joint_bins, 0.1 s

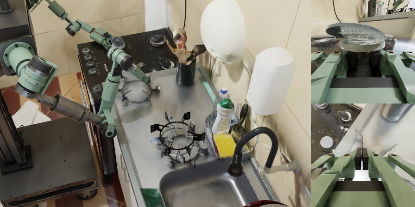R joints 137 -80 -83 -111 31 123 1, 506 -238 53, 46 26 -85, 50 -87 0, 3. L joints 84 62 -44 -71 -14 -37 -18, 482 266 -129, 57 -82 -9, -82 -57 0, 29. Camera 147 -1614 1430, 20 65 -74, 96 -29 0

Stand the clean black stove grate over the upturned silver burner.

133 127 129 128 128 133 129 0 131 126 127 128 128 125 128 104
